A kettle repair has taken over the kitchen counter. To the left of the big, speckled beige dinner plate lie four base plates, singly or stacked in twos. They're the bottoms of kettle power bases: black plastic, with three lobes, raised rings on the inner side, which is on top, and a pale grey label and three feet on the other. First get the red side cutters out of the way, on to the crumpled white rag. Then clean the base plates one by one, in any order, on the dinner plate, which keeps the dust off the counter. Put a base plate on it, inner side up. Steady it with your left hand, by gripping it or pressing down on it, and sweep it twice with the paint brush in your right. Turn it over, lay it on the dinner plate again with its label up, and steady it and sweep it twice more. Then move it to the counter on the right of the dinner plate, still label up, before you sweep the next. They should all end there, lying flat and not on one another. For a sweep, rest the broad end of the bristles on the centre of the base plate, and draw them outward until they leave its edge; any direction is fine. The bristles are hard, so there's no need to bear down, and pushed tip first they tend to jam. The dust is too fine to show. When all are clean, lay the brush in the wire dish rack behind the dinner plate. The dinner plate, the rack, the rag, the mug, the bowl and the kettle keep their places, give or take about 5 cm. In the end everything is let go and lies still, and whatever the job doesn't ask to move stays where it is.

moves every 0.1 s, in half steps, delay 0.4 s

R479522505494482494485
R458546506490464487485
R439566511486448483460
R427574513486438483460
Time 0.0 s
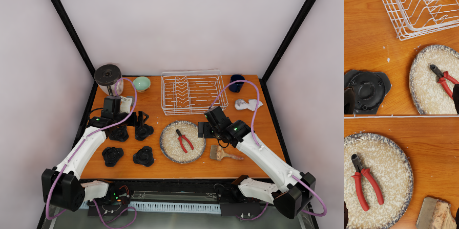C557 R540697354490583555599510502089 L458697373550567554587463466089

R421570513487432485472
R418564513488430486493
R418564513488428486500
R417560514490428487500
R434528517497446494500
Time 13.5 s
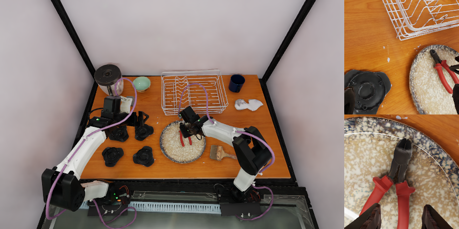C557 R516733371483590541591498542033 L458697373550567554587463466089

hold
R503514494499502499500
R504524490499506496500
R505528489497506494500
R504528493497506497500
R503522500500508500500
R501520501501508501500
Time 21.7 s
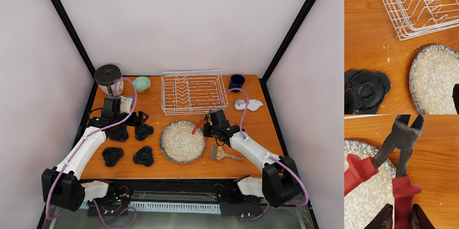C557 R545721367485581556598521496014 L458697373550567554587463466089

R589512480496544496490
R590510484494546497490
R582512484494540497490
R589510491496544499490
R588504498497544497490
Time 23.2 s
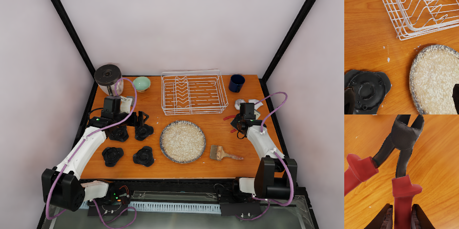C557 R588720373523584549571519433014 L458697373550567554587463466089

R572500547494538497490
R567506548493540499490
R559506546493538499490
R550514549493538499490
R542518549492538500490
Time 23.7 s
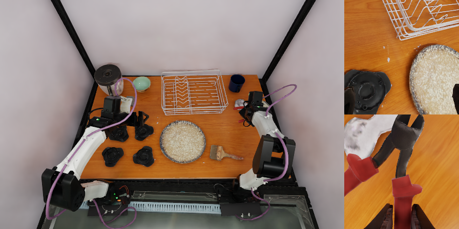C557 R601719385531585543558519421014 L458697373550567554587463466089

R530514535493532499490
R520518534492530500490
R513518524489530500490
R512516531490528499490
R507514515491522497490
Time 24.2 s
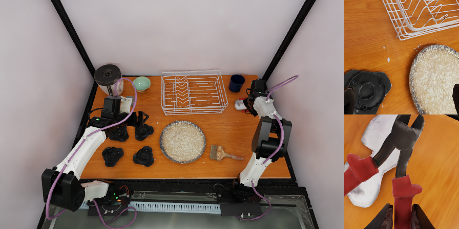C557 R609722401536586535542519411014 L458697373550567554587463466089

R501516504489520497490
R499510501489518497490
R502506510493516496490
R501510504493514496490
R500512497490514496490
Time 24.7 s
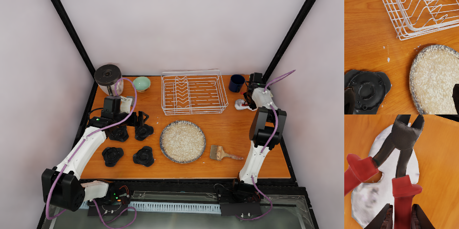C557 R611725408538588529531517407014 L458697373550567554587463466089

R501510499490512496490
R501506501491512495490
R501508499491512495490
R500506494491512495490
R501504490491510495490
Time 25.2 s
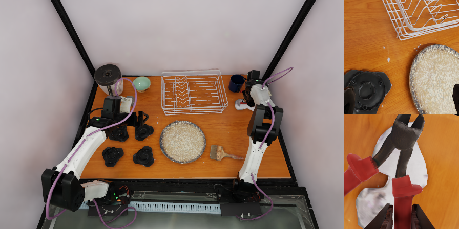C557 R611726413539589526526516405014 L458697373550567554587463466089

R501504484491508495490
R501500482493506493490
R503500483493506493490
R503500483493506493490
R501500484494504494490
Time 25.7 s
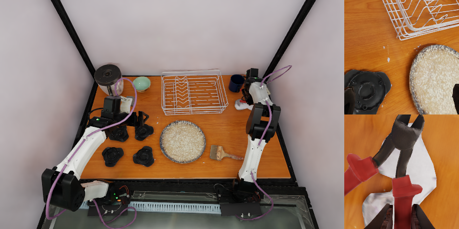C557 R611727415539589524523516404014 L458697373550567554587463466089

R501500490
R501500493
R501500496
hold
hold
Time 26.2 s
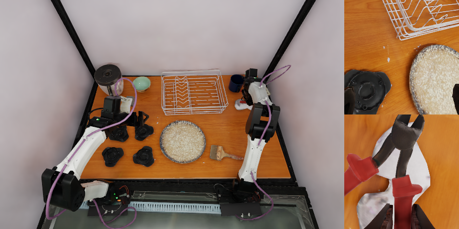C557 R611727413541589521521513403014 L458697373550567554587463466089

hold
R513516498493486502490
R524530498484474502490
R524532498484474502490
R524542501483472503490
R524542504485472507490
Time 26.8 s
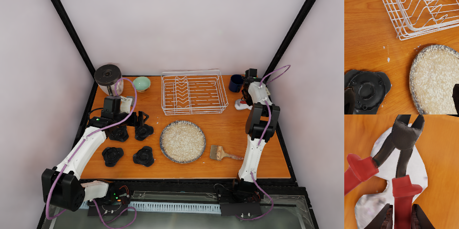C557 R612727413542588520521512403014 L458697373550567554587463466089

R521536507487472507490
R517526511493476507490
R510520513496482507490
R505516515500486506490
R503518517503490506490
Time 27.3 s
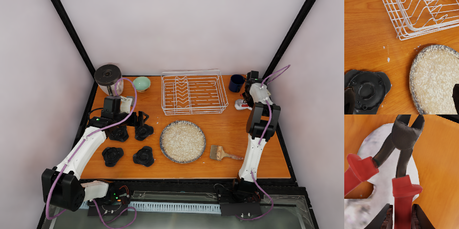C557 R615733411540590515534501406014 L458697373550567554587463466089

R502520516503492506490
R502524516504494507490
R502528513503494506490
R502528510503494506490
R502526507502494507490
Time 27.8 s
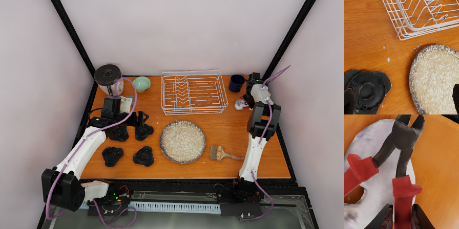C557 R617735411539591515539498408014 L458697373550567554587463466089

R501524504502496507522
R501520504502496507522
R501520504500496506518
R501522501499496507500
R500522500499496507500
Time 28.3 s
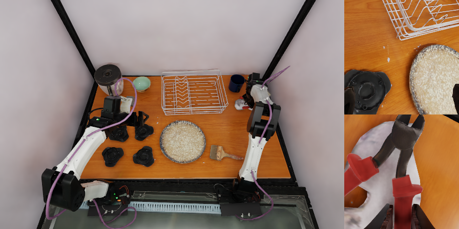C557 R617736412539590516540499408015 L458697373550567554587463466089

R500520497497496506500
R497514497
R497504500
hold
hold
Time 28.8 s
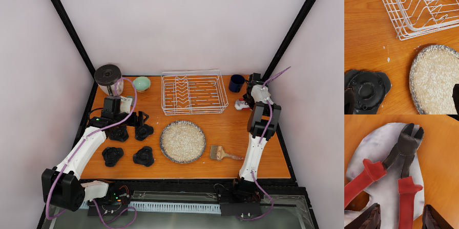C557 R617738413537591518541501409034 L458697373550567554587463466089

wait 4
R500476500 L507526473485490505494
R500454500 L510554446470482510494
R501434501 L513578421456472516469
R503420503 L508592405448466519472
R494394483499496501500 L497584402447460521473
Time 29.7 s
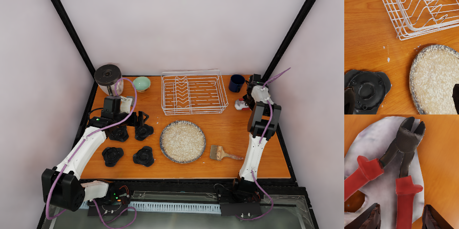C557 R617739413536592517542501409034 L457697373550568555587463467087

R487376462494490503500 L490574404447456521490
R472396434485468507500 L488570403445456522494
R462408419479448513500 L487570401444454524500
R453428408481430517500 L486584414448460525500
R450456402482420522500 L484594427455464523500
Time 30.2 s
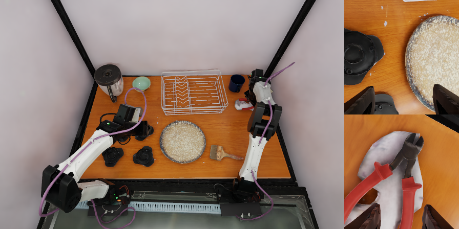C557 R617730413535592516543499410034 L464709358538584540593465487047

R449480401485414524505 L482584447468470519500
R447484408489412526505 L479572455473476516500
R446480418498410528506 L483544475486482512500
R443474423503410528500 L484526488492488509500
R442474422509408528505 L486516492496492507500
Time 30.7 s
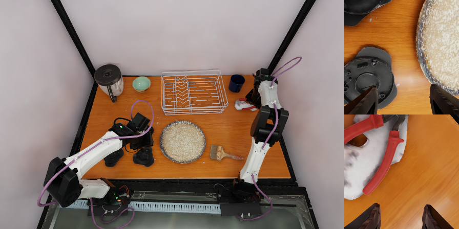C557 R610722397520597512573494431035 L466723343523595520596474512047

R440476418512408528500 L487514493496494507500
R436478414518408528500 L487514493496496507500
R436478414523408528500 L487514493497496509500
R435476412530410529500 L489514495497496506500
R435476415539412529500 L491510495497498506500
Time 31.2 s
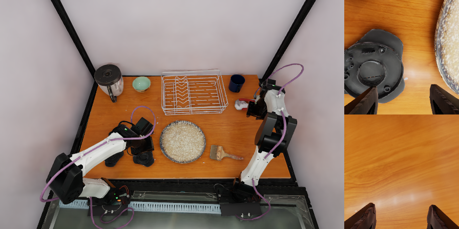C557 R603723381496599512597507476044 L465726340520597516595477519047

R435476418544416529500 L494504497
R433476419550418529500
R432478424553420529500
R431482422556420529500
R428490419560422527500
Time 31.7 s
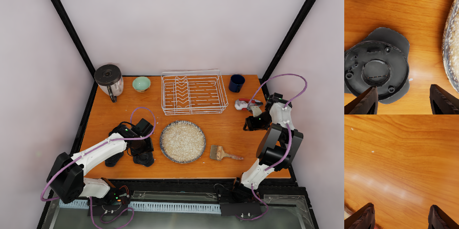C557 R594722363473595516594523526044 L463728340517597516596480521047

R425496414563424527500
R429500421563436524500
R434500433563444521500
R445496453554458519500
R453492466546466516500
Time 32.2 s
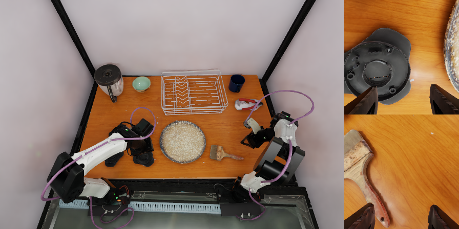C557 R586724348452584524570520569044 L463728340517597515596480521047

R464486482533478512500 L501498501
R469482492521488512500 L503498503
R473480496512494511500 L503498503
R474480495507500513500 L503498503
R474482495504502513500 L503498503
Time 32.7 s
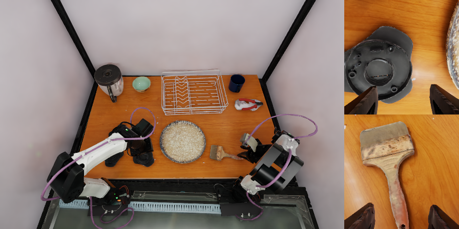C557 R580727338439573531549503587044 L463728339516598515596481521047

R476482493504502513500 L503498503
R480484495503502511500 L503498503
R484488496500502508500 L503498503
R491494497500502506500 L503498503
R496498499 L503498503
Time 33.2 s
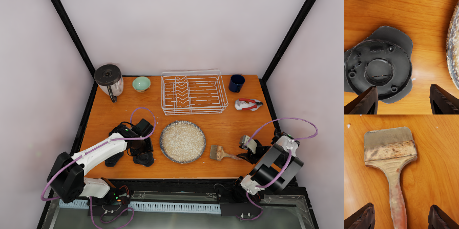C557 R578726338437571533546499589044 L463728339516598515596481521047

hold
L501498501
hold
hold
hold
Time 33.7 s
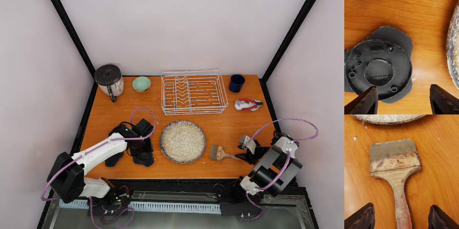C557 R576724338435568534546500589044 L463728339516598515596481521046

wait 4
R486534506503496503500 L514532500489502509500
R469568515507490507500 L525568500476502519500
R468578516507490507500 L523578500472502523500
R479570522509492503500 L511570497476500519500
R498546526513498498500 L500544497485496513500
R503532525511500497500 L500534500487496510500
R502520518507500498500 L501524501490496507500
R499512513 L497518497493496507500
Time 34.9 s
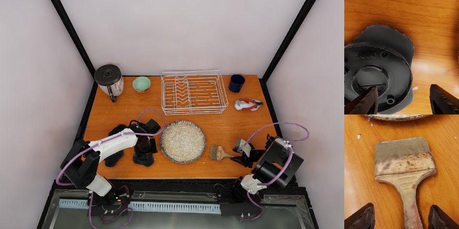C557 R571734337430565530542503591044 L465739339506600501598494520046

R496506510 L497506494
R496504507 L497504494
R494502506 L496504496
R494502506 L496504496
R496502504 L496504496
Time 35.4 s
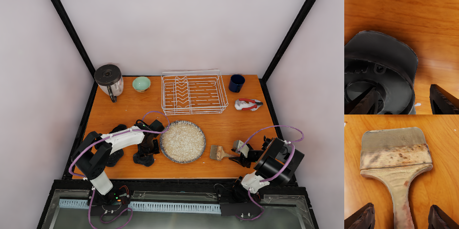C557 R572738339432565533543498590044 L466743340503600498598498521046

R497502503 L494504494
L494504494
L494504494
L494504494
L494502494
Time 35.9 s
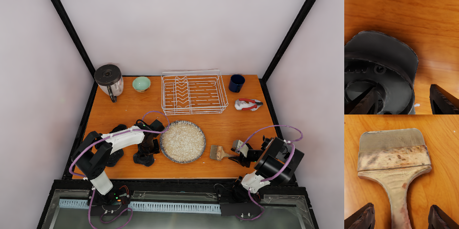C557 R571738340431565533542498591044 L466743340503600498597498522046

L494502494
R499510499503500500500 L494502494
R499516499 L494502494
R497522497503502500500 L494502494
R500518500 L494502494
R503516503 L494502494
R504516504 L496502496
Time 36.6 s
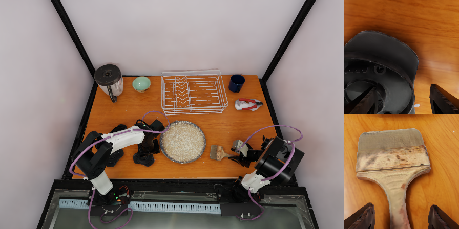C557 R571739340431564534543498590044 L466743340503600498597498522046

R504518504 L496502496
R503518503 L497502497
R503512503
R504510501
R507510498503500494500
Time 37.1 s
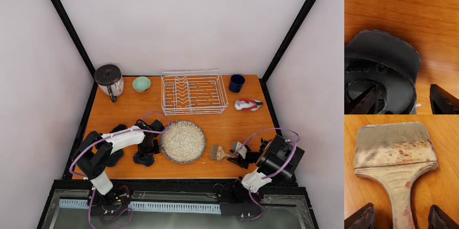C557 R570742339431564534543498590044 L466743339502600498597499522046

R507510498501498493500
R507512498501498493460
R508512497501498493460
R508510497500498492473
R508510497498498493483
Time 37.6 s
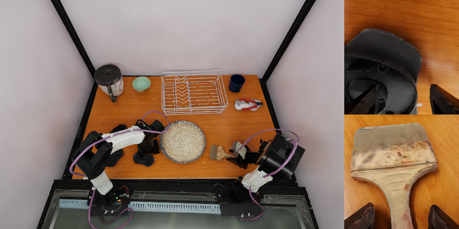C557 R569742340430562536544498590044 L466743339502600497597499522046

R507510496498498493483
R508510497498498493483
R508510497498498493490
R508510497498498493490
R508510497500498494490
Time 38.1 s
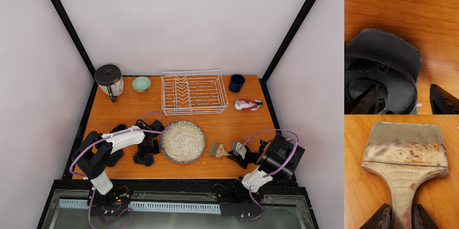C557 R569742340430561536545498590018 L466743339502600497597499522046

R507510498500498494490
R506510497500498494490
R506510497498496493490
R507508496498498493490
R507508496498498493490
R507508496498498493490
R504508496498498493490
R504508496499496496490
R504508496499498496490
R504508496497498494490
R504508496497498494490
R504508496497498494490 L500502497499500499460
R507508496497498494490 L500502497499500499460
R506508497497498494490 L504502501500500497470
R506508497497498494490 L509502503501502496471
R504508496497498494490 L509500503501502496471
R507508496497498494490 L507500504
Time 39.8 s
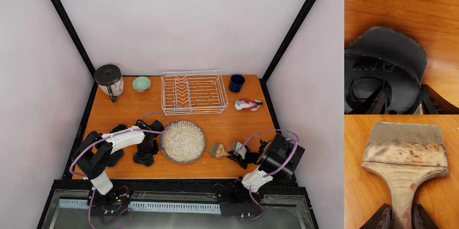C557 R569742340430561537544498590018 L465743339500600497597501522030

R506476497497502494490 L507462504
R506444497497508494490 L507422504
R504412501498508493490 L521386498499510496490
R499384507499510499490 L540356502500520492490
R482356522494504506490 L576370499498544487490
R469344529490496510490 L599400481493566487490
R450350546487482507490 L611438468486582492490
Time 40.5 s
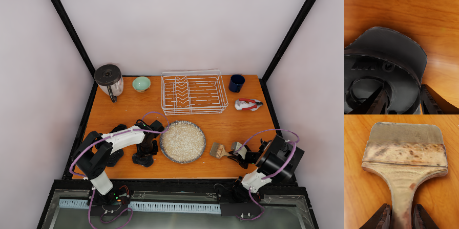C557 R571740340435566537543493590018 L464740337497600493598504521029

R440364556483474503490 L615466467481590493490
R433404566480466498490 L615474469481592493490
R433442572477464492490 L615470472481592490490
R436470575477462489490 L617480474483592489490
R442476577480462483490 L613496472481590488490
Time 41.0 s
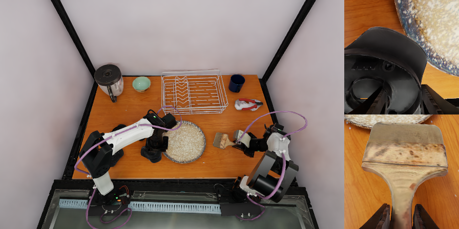C557 R571717350439573532532485594018 L482727335498599488599500484029

R445474580484460482490 L576526476484566490490
R446474582485458480490 L544544484489544492490
R452488562487462485490 L517536494494522492490
R457500545487466488490 L516526504501510487490
R466502518487474493490 L519510510504504487490
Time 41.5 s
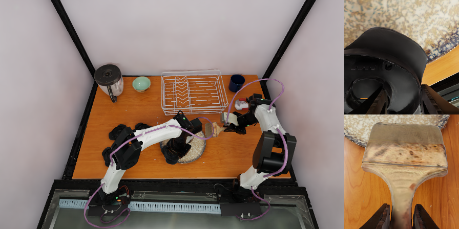C557 R560714369446584506500492600018 L504732331491597478576493435029

R472492509489480495490 L521498509504502487490
R475480500492486500490 L520498508504502490490
R476474496493490504490 L520498508504500490490
R477470489493494507490 L519496510504500490514
R478468485495498509490 L519496510504500490511
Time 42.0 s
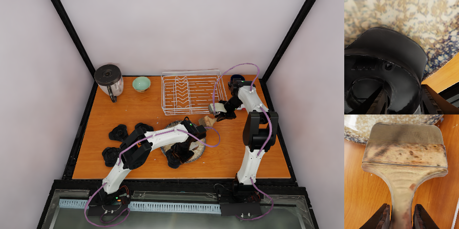C557 R555720383458590492478499598018 L504738328488596475569491428029

R480466483493498510490 L517496508504500490511
R477466483495500511490 L514496505503500491500
R477464483495500511490 L509494503
R476466485495500511490 L507494501
R477468486496500510490 L507462501505500489500
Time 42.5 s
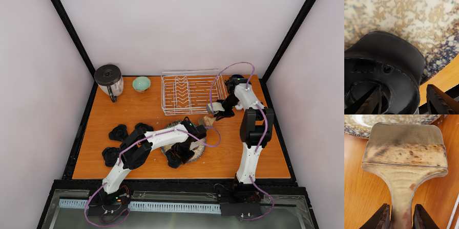C557 R555721384462592489474500597018 L505739329489597476569490428040

R480474489496500510490 L506430500508500483500
R486480489497502509490 L503410497517506480500
R493486493499502507490 L497394494525512480500
R497490497 L488408489537522488500
R500492500 L481434488545530499500
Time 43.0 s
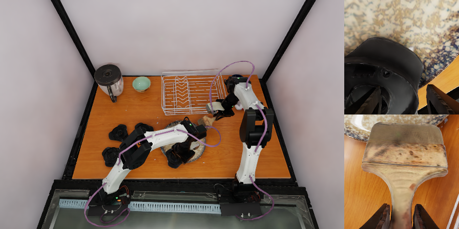C557 R553719383460591487473502596018 L506739330493597478568489428040

R503494503 L476458488551536508493
R503496503 L474470495555536512493
R503496503 L472466503560536510493
R503496503 L476456510564536509500
R503496503 L480452512564536506495
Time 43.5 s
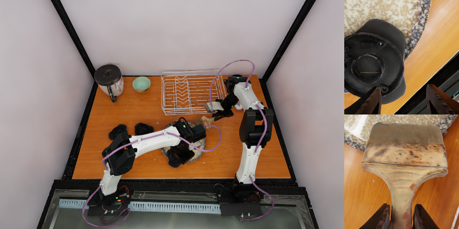C557 R551718382457589486473503596018 L506727326500600495557495418038

R503498503 L482450513567536506500
L480458515565536504500
R503504503 L480460515567536503500
R501504501 L485464513566536500500
L489466514568536496500
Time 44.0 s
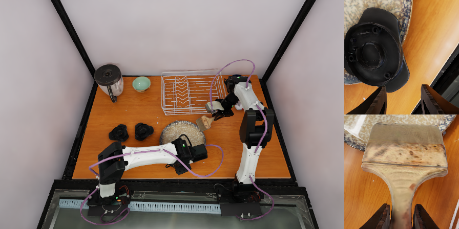C557 R551717382457589487473501596018 L502726321496597524534524409028

L496470513566536492500
L499470513565536490500
L503468511565536487500
L507468510565536485500
L507466507565536485500
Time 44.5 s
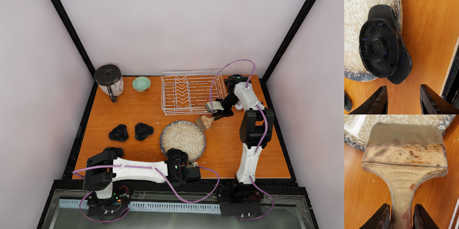C557 R551717382457589487473501596018 L497727318503585552507552415028

L511464505565536482500
L514462503563534480500
L514460503562532479500
L517458503556526479500
L520458502551522479500
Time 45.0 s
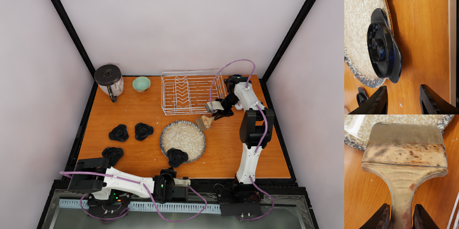C557 R551717383457589487473501596018 L493731316522567571485574434028

L526468511538506481500
L527482521527492481500
L524484521518486484500
L514482517514488488500
L510468515512488487500
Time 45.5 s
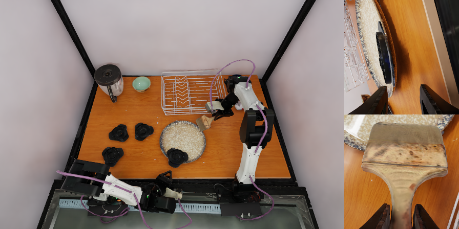C557 R551717382457589487473501596018 L493733314542547578475588460028

L507466515511488488500
L505468515510488490500
L506470514510490490500
L506472514508490491500
L507476510508492491500
